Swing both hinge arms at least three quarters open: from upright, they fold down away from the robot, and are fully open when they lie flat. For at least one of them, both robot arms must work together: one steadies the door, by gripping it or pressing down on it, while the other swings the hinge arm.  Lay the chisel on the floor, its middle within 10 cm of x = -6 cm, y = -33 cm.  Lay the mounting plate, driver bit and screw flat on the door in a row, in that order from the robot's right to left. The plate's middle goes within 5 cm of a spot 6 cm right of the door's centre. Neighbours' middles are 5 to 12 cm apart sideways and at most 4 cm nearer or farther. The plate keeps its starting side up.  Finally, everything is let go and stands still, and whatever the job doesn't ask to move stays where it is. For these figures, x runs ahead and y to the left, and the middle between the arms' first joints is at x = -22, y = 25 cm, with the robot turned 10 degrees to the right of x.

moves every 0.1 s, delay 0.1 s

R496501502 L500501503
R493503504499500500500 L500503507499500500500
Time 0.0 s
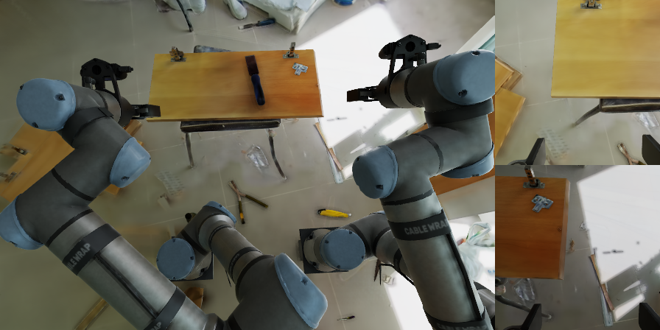C570 R579647349498587550600499506088 L426651338499588547600499505087

R478508512496500500491 L501509521496500500488
R464513519494501500491 L502515534493501500488
R444519529491501500480 L503523555488501500473
R428524538488501499480 L504529571485501500473
R415529544486501499475 L505535586482501500465
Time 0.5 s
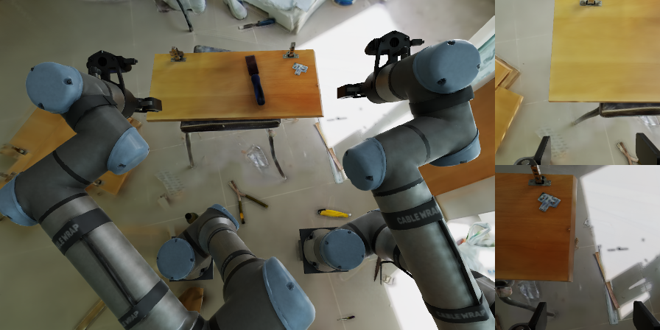C570 R570651354498590545600499506078 L427655347500591541600498505075

R406532548485501499477 L506539595480501500469
R401534550484501499475 L506542601479502500463
R398535551483501499476 L507544604479502500467
R397535552483501499475 L507545604479502500462
R397536552483502500476 L507545603479502500468
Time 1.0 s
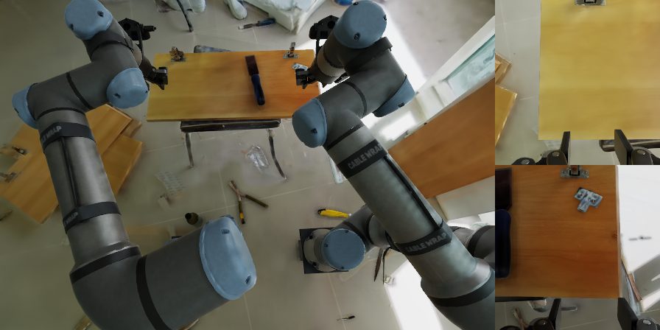C570 R542660370499596529600500505046 L428666376500598521600499503034

R397536553483502500474 L506543598481501500468
R397536553483502500476 L505541593483501501475
R398537552483502499475 L504537583487501501483
R399537551484501499477 L503533574490501501488
R409539546485501499480 L502526560494501500495
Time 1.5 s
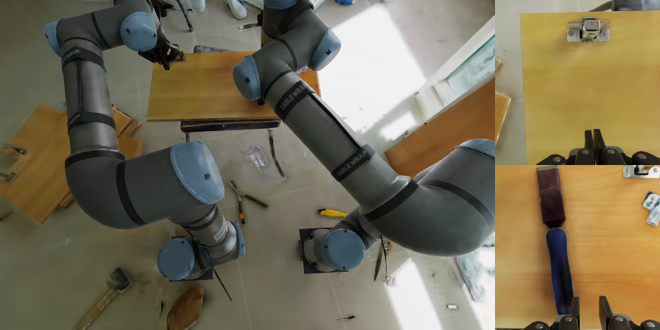C570 R511670386500599512600500503020 L430678404500600503600500502002

R419541541487501499482 L501521549496500500500
R439540531490501500490 L500515535
R456539522493501500492 L500510524
R472531513495500500500 L500507515
R484524507 L500504508
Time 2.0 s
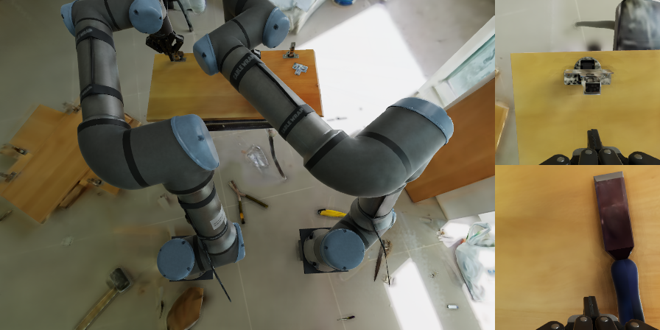C570 R492682397500600501600500502001 L430683416500600500600500502000

R491515504 L500502505
R495509502 L500501502
R497505501
R498503500
R499502500
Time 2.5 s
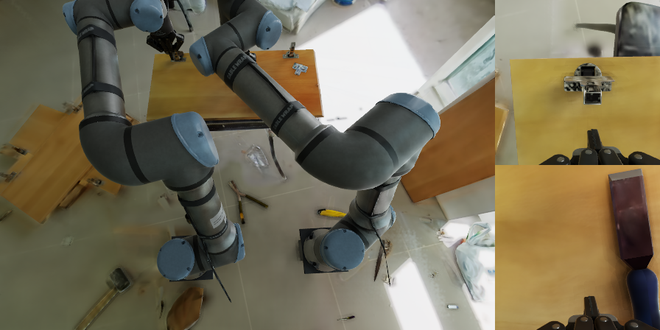C570 R490685398500600499600500502000 L430684417500600500600500502000

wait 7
R500503500
R500507500
R500518500
R500528500
R500530500
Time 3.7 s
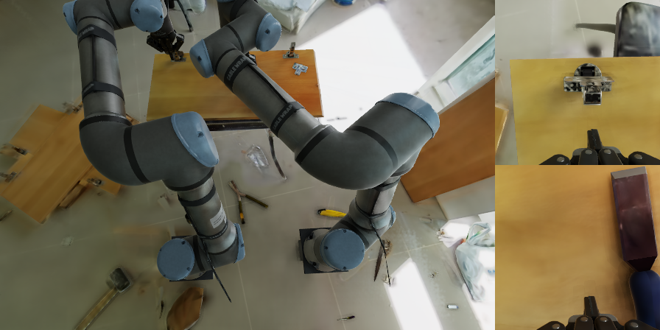C570 R490688398500600499600500502000 L430684417500600500600500502000

R500530500
R500522500
R500516500
R500509501
R500505501
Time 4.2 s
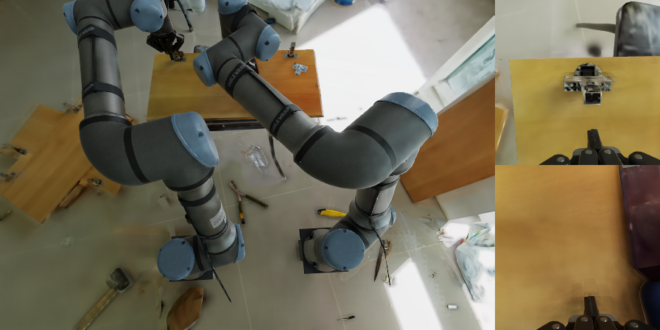C570 R490696398500600499600500502000 L430684417500600500600500502000

R500502501
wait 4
R500500500
R500502500
R500503500
R500504500
R500503500
R500503500
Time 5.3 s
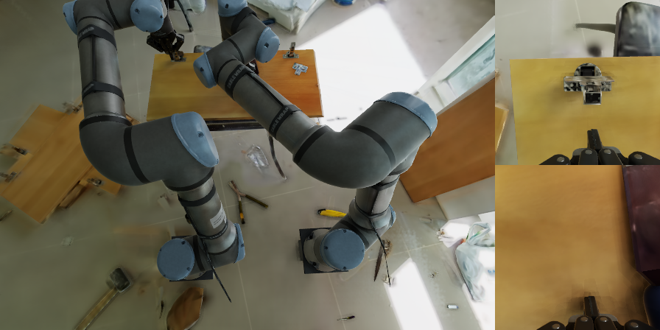C570 R489697398500600499600500502000 L430684417500600500600500502000

R500503500
R500503500
R500503500
R500503500
R500502500
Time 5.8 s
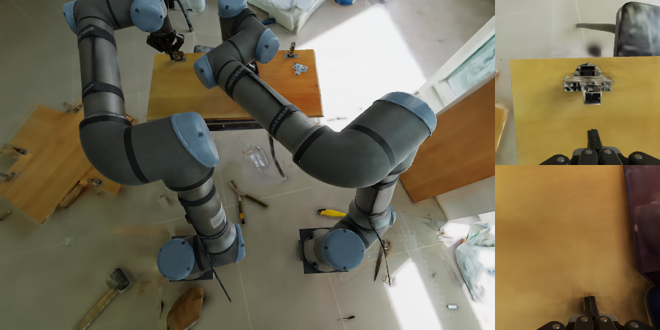C570 R489698398500600499600500502000 L430684417500600500600500502000

R500502499
R501502499
R501502499
R501502499
R501502499
R501502499 L500501503
R501502499 L500501506
R501501499 L500503515
L499505522
L499503527
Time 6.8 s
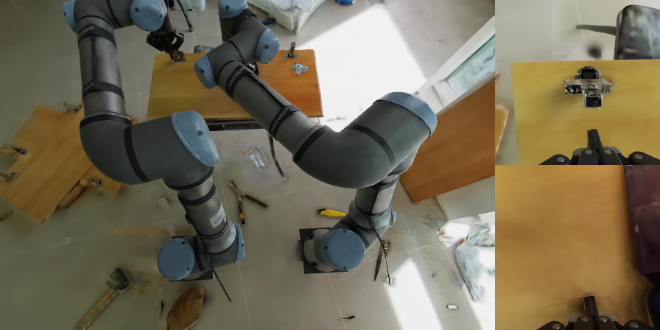C570 R489698398500600500600500502000 L430684419500600500600500502000

L499502529
L500501529
L500500529
R501500499 L500502528
L500504528
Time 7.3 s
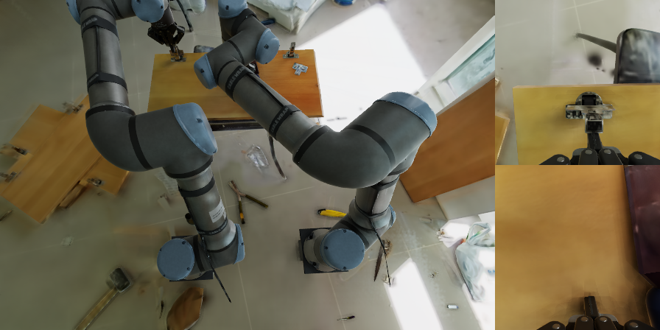C570 R489698398500600500600500502000 L430684428500600500600500502000

L500507527
L500510526
L500513523
L500514520
R501501499 L500515516
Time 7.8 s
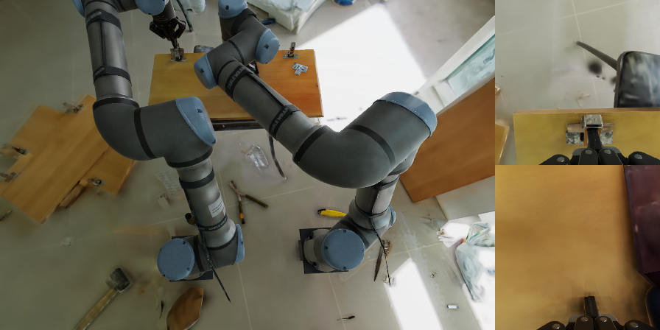C570 R489698398500600500600500502000 L430686435500600500600500502000

L500514513
L500512509
L500509507
R500502499 L501506504
L501504503
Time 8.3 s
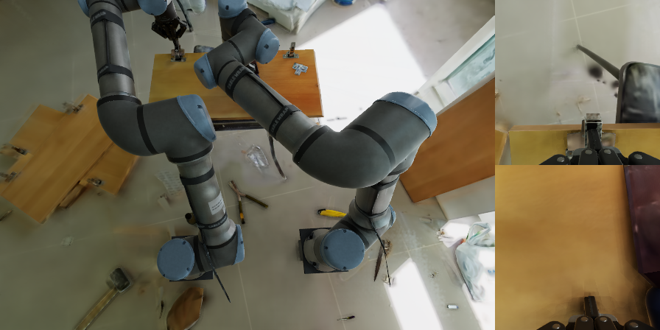C570 R489698398500600500600500502000 L429689438500600500600500502000

L501503502
L501502501
R501501499
hold
hold
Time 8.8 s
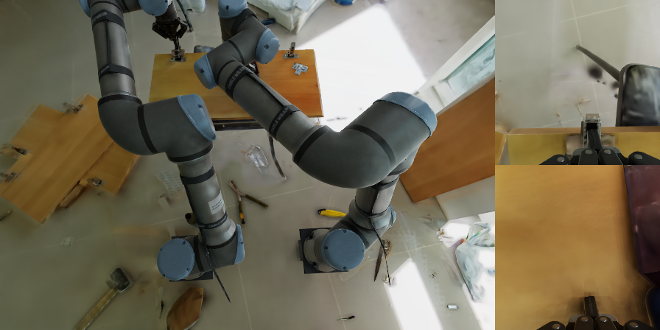C570 R489698398500600500600500502000 L430690439500600500600500502000

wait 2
R501496499 L500497499
R501492499 L500495499
R504477500 L498485495
R507463502 L496476492
R525458511 L484469484500497500500
R543458518 L472463476501494500500
R567466528 L451469464501489500500
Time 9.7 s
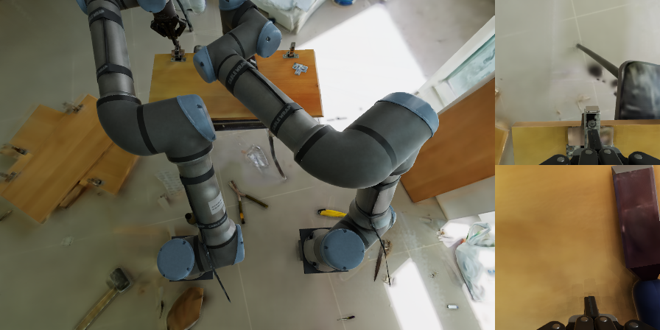C570 R493690399500600499600500502000 L428685437500600499600500503000

R585474535 L434475453501485500500
R597480540 L420484442500481500500
R604484542 L411490434500479500500
R603487543 L408494427500477500500
R599490544 L407496422500476500500
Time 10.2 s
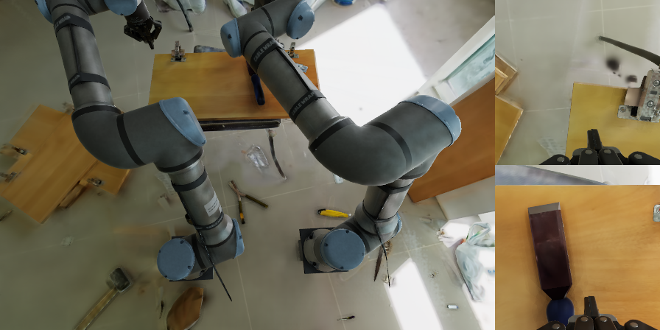C570 R520684410500600499600500502000 L406679422500600500598500521000

R579496544 L410497416500475500500
R559499544 L412498412500474500500
R537501542 L417498408500474500500
R521501540 L421499404500473500500
R511500536 L426499400500473500500
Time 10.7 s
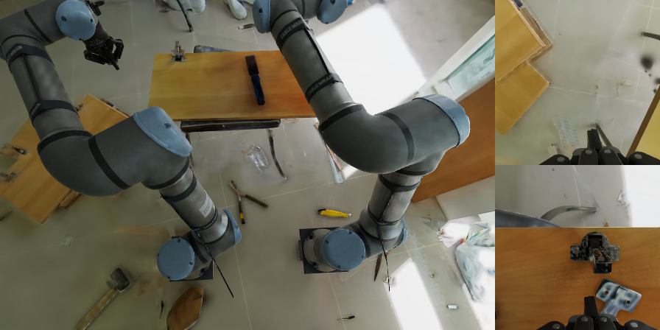C570 R539683423500600499600500502000 L379679397500600500589500546000

R505499534 L431499397500473500500
R502500532 L437499393500472500500
R500501530 L442499391500472500500
R500504529 L448499388500471500500
R499507528 L453499385500471500500
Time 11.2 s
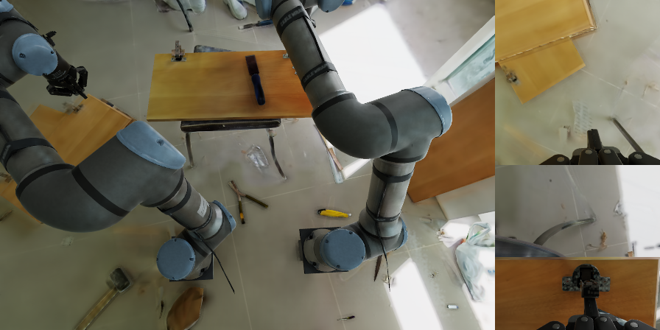C570 R541684433500600499600500502000 L358679366500600500572500569000

R499510525 L461499383500470501500
R499513522 L466499381500469501500
R500513517 L471503380500469501500
R500513514 L474507380500469500500
R500510510 L475516381500469500514
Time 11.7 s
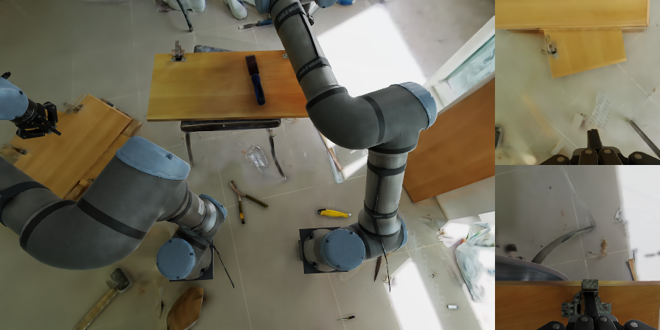C570 R540687439500600499600500502000 L346679331500600500547500588000

R500507507 L476523382500470500500
R500504505 L478531384500470500507
R500502503 L480536384500470500507
L486539385500470500500
L491541384500470500500
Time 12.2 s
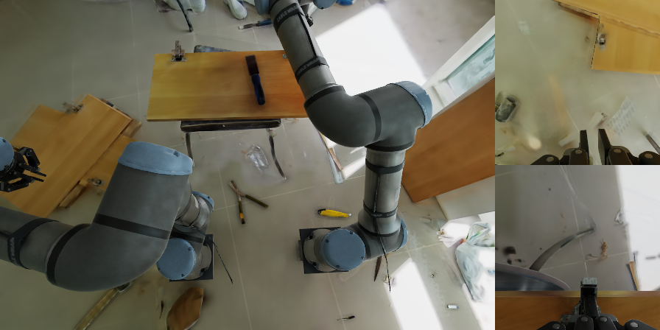C570 R540689441500600499600500502000 L338687296500600500518500598009

L498543385500470500505
L504544385500469500507
L512545386500469500511
L519545387500468500511
L527546389500468500509
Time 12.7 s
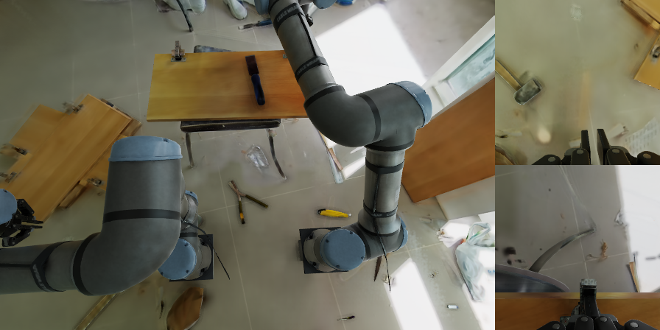C570 R540689441500600499600500502000 L337700261500600500486500599014

L533547391500467500507
L542548395500467500508
L548548398500466500507
L555549403500466500509
L560549407500466500508
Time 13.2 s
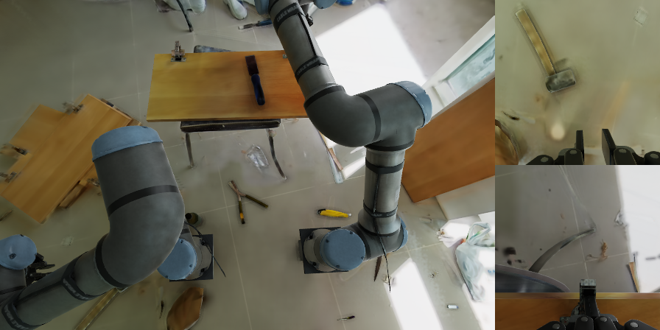C570 R540689441500600499600500502000 L348714229500600500453500588023

L560545419500468500508
L557541430500471500507
L546532449500478500500
L535523464500484500500
L523515478500490500500
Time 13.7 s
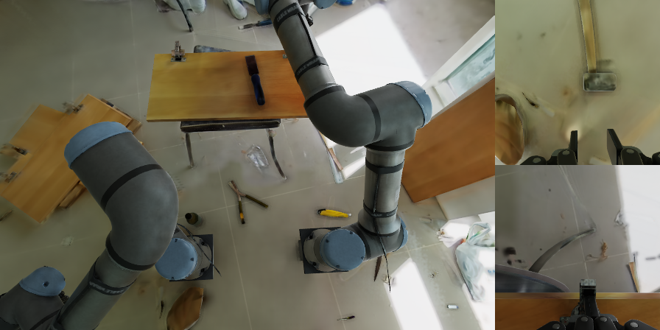C570 R540689441500600499600500502000 L363726207500600500429500571031

L513508488500494500500
L507504494500497500500
L504502497
L502501499
hold
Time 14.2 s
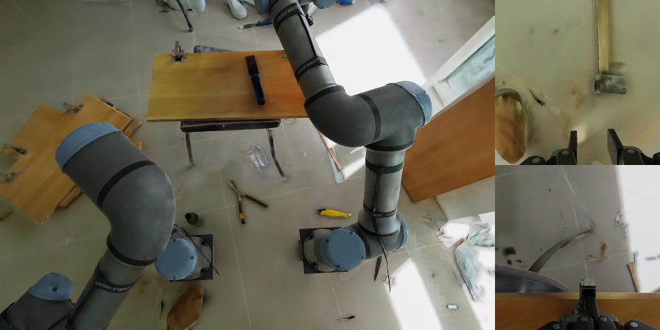C570 R540689441500600499600500502000 L366728204500600500426500567031

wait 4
R500497499 L502503499500498500500
R500495499 L505506498500496500500
R499486496 L515518494500488500500
R498477493 L524529491500481500500
R491469483501499500514 L538545486500471500500
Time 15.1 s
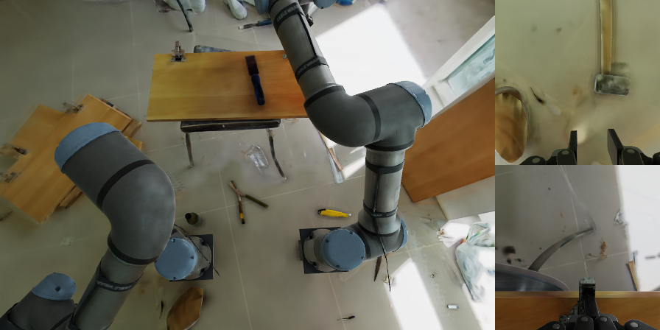C570 R541688441500600499600500502000 L369731203500600500422500563031

R485464473501498500507 L549558482501462500500
R472469456501497500520 L558569478501456500500
R461475442501495500520 L564575477501451500500
R450483428501494500524 L565580477501451500500
R441490418501492500528 L565582478501451500500
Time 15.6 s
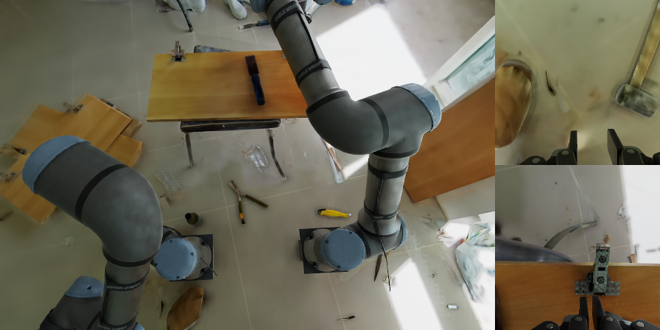C570 R533679429500600499600500505018 L384750196500600501403500525031

R437494413501492500532 L556585482501458500500
R436497411501491500530 L547587485501464500500
R442499419500492500527 L533590491501474500500
R448499427500493501523 L522592495501483500500
R461499445500494501514 L513585499500490500500
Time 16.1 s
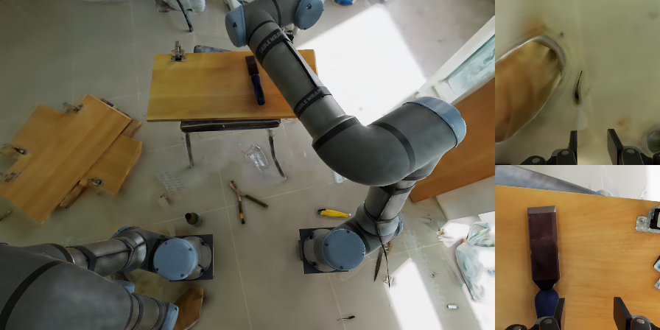C570 R514678404500600500599500514050 L399777190500600502401500487031

R471499460500496501511 L507577501500495500500
R482499475 L504560502
R489499486 L502544502
R494499493 L501528501
R497499496 L500516501
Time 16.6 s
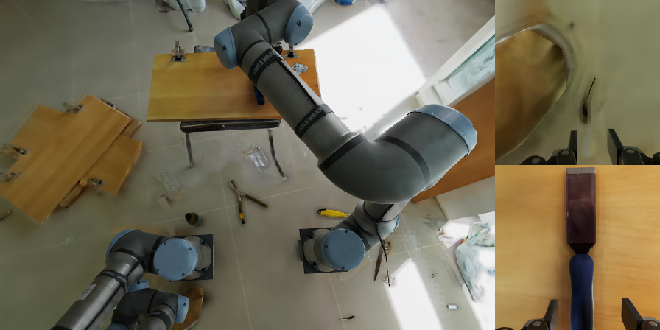C570 R508678395500600499599500517062 L400796190500600502401500483031

R498498498 L500509500
R498498499 L500504500
R499498500 L500502500
hold
hold
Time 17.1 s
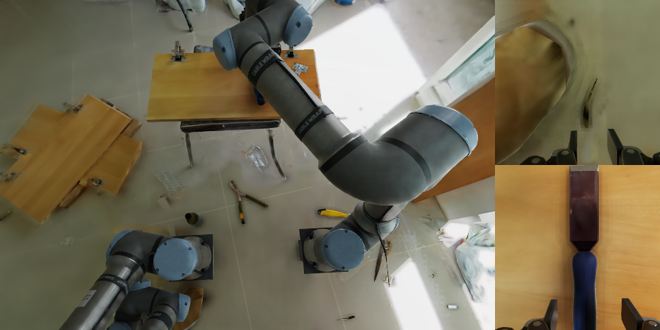C570 R507678394500600499599500517062 L400798191500600502401500483031

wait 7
R500505500 L500505500
R500509500 L501510500
R499521501 L501525501501501500500
R499533501 L502538502
R498541502500500499494 L502544502502502500500
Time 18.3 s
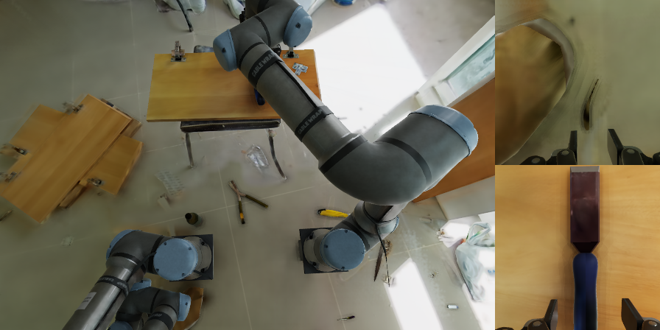C570 R507680395499600500599501517062 L401801191500600502401500483031

R498546502500500499494 L502546502
R499543501500500499494 L501539502
R499539500 L501531501
R499529500 L501522501
R499522499 L500516500
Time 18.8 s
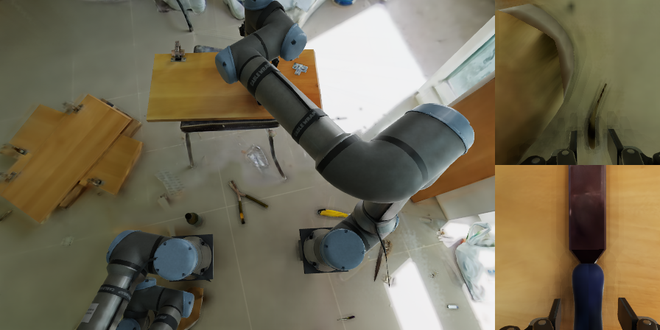C570 R507692395500600500599500517056 L401813191500600504401500484031

R500514499500500500490 L500510500
R500509499500500500490 L500506500
R500505499500500500460 L500504500
R500503499500500500460 L500502500
R500502500500500500460
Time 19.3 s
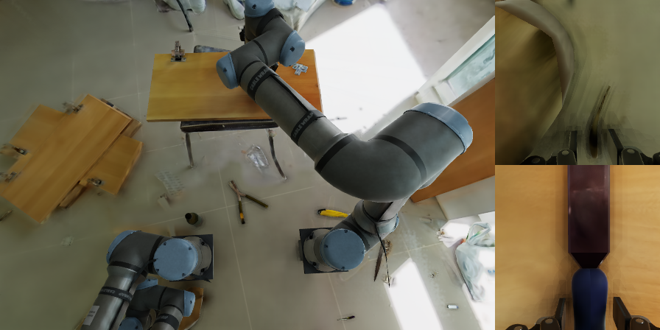C570 R507695395500600500599500517045 L401815191500600504401500484031

R500501500500500500460
R500500500500500500468
R500500499499500500468
R500500499499500500468
L500501500
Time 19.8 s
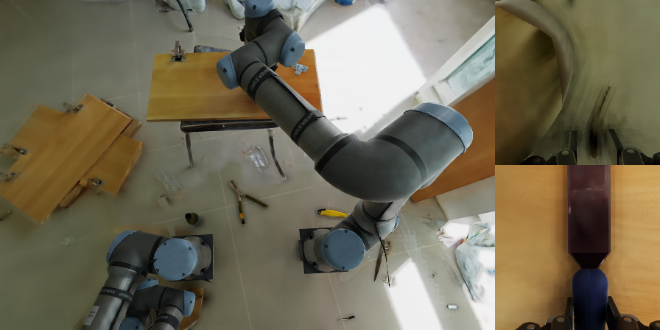C570 R506695395500600501599500517032 L401815191500600504401500484031

hold
hold
L500501500
L500501500
L500502500
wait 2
L500502500
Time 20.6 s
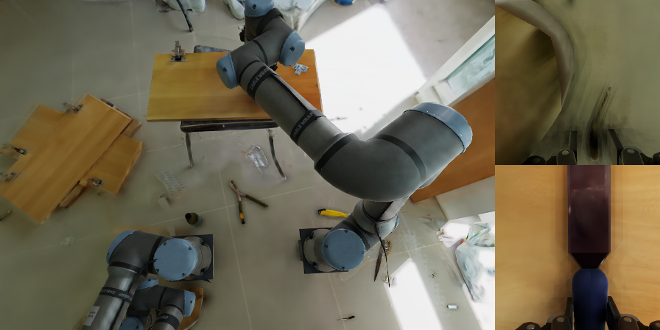C570 R506695395500600500599500517032 L401816191500600504401500484031

hold
L500500500
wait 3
L500499500
L500497500
L500497500500500500485
L500497500500500500485
L500498500500500500468
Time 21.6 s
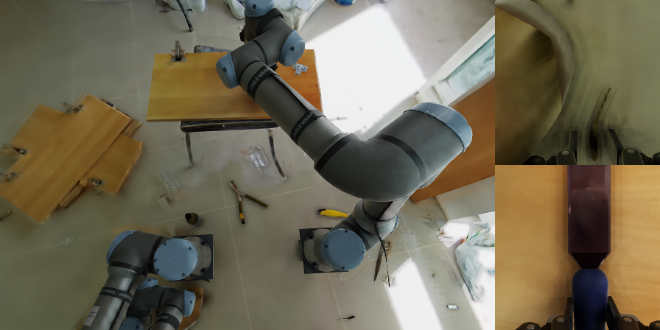C570 R506695395500600500599500517032 L401816191500600503401500484031

L500498500500500500468
L500499501500500500478
L500499501500500500483
L500499501500500500493
L500500500500500500493
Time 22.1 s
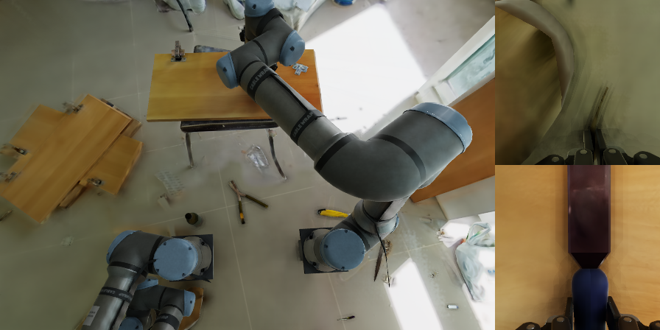C570 R506695395500600500599500517032 L401816191500600504401500484007

L500500500500500500493
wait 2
R500497500 L500498499
R500494500 L500496499
R501483500 L499485499
R501471500 L499475499
R512463501501502500490 L497457497
R523457502501503500490 L495441495
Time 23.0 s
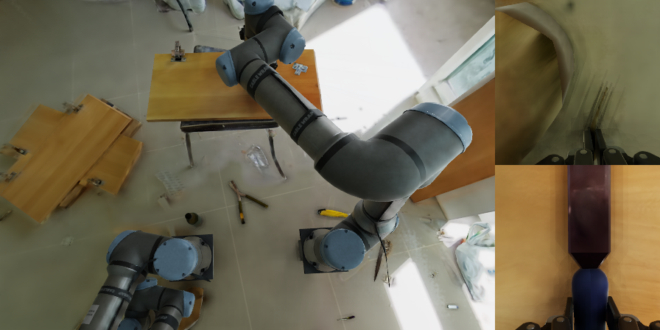C570 R507691395500600499599500517032 L401811191500600503401500484007

R548463502501506500490 L488427496500503500493
R569471502501509500490 L482417498500506500493
R590482499500512500490 L468414508500513500493
R604490496500514500490 L456413518500520500493
R613496490500516500490 L444415530500527500493
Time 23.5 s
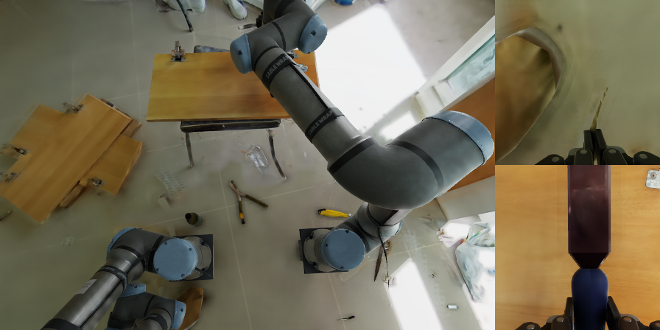C570 R525683396500600500600500509032 L395789190500600503400500491007

R617499485500517500490 L436417540500533500493
R617501478500517500490 L432418549500536500493
R617501472500518500490 L431419556500538500493
R616502465500518500490 L434420563500538500493
R614502460501518500490 L437421568500538500493
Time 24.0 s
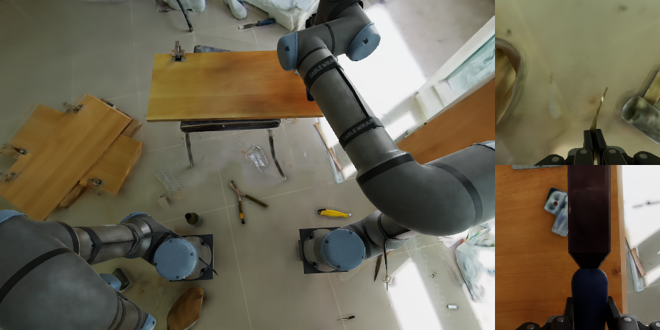C570 R560683390500600499600500491032 L376764203501600503403500526007

R611502453501519500490 L441422573500538500493
R609502447501519500490 L445423577500538500493
R605503440500519500490 L451423581500537500493
R602503435500519500490 L456424585500537500493
R593512433500519500490 L462425588500536500493
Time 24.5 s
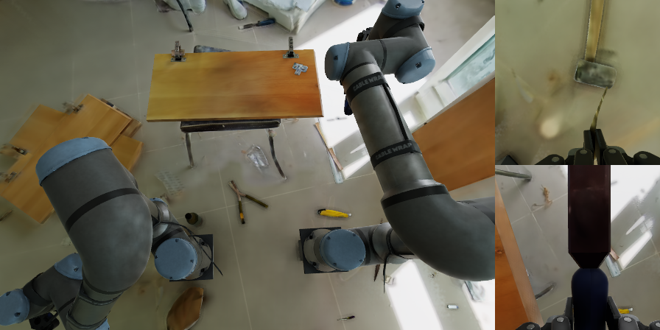C570 R593684374500600500596500472032 L359741225502600503421500561007

R586520432500519500490 L467426591500536500493
R573541438501519500490 L473427594500536500493
R562559444501518500490 L478427596500536500493
R551578451501517500490 L485428597500535500493
R543592457500516500490 L490429598500535500493
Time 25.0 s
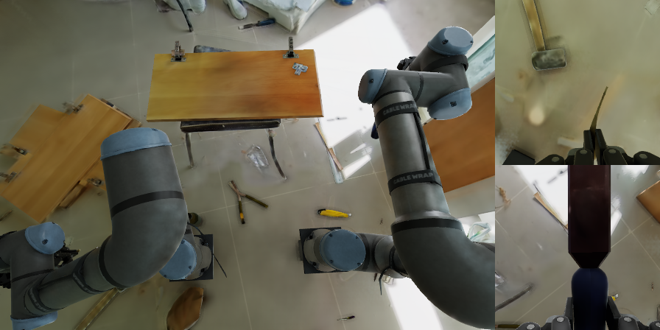C570 R616695356500600500589500454032 L350720253503600502449500586007

R538601460500516500490 L497430599500534500493
R534606462500516500490 L502431600500534500493
R532609462500515500490 L509438602500534500493
R530610462500515500490 L513445604499535500493
R529611461500515500490 L519458607499535500493
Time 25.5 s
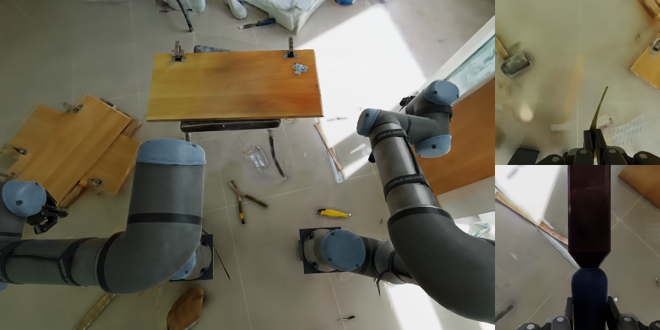C570 R626727344500600500580500440032 L350700283503600501482500598007

R528611460500515500490 L524468610499536500493
R527611460500516500490 L531478612500536500493
R525611459500516500490 L536484613500536500493
R524611459500516500490 L544488611500536499493
R522611459500515500490 L550490609500535499493
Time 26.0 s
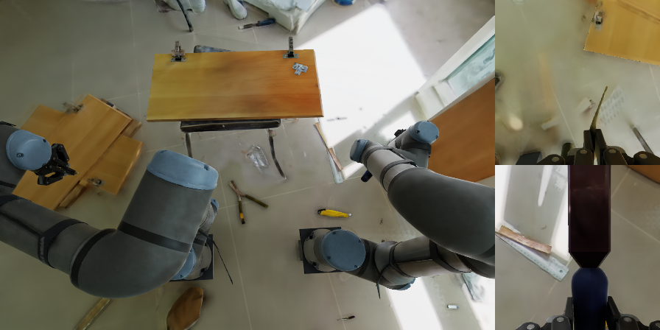C570 R635760333500600500569500428032 L358691316503600499519500598007

R519607462500514500490 L558492606500535499493
R517603465500513500490 L564493603500534500493
R513593472500510500490 L571493598500534500493
R509585479500508500490 L576493594500533500493
R505574486500505500490 L582493589500533500493
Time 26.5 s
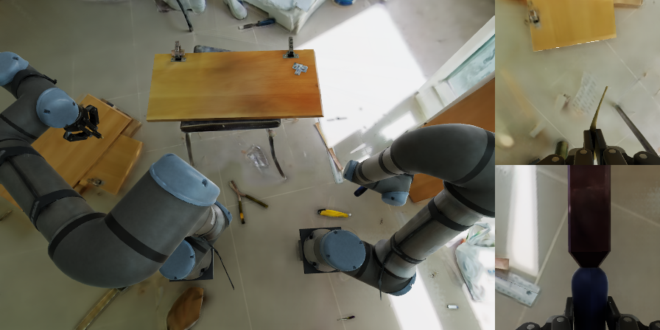C570 R640791323500600500559500419032 L377689347503600498553500585007

R503566492 L586493584500532500493
R502554496 L592493578500532500493
R501545498 L596494574500531500493
R501533499 L600494568499531500493
R500524500 L603494563499530500493
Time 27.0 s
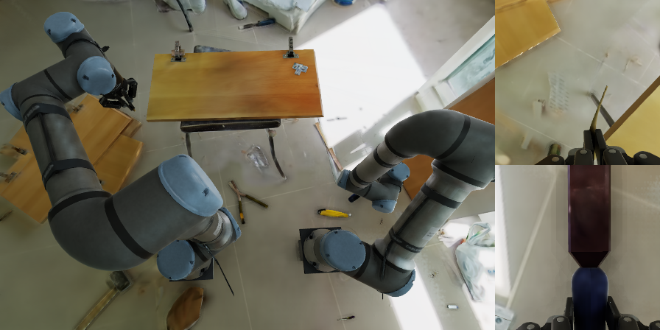C570 R640809321500600500557500418032 L404687371502600497577500563007

R500515501 L607494556499530500493
R500510501 L609494551500529500493
R500505501 L611495544500529500493
R500503501 L612496539500528500493
L601503531500525500493
